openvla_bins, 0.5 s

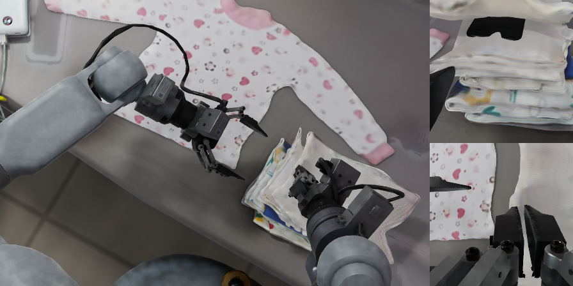R 151 46 998, -10 -42 90, 79 51 33, 7. L 74 27 1051, 83 50 24, -47 86 -18, 93. Camera 1149, 0 -21 -98

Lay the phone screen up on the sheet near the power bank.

128 127 128 128 128 128 0 128 128 129 128 128 128 241
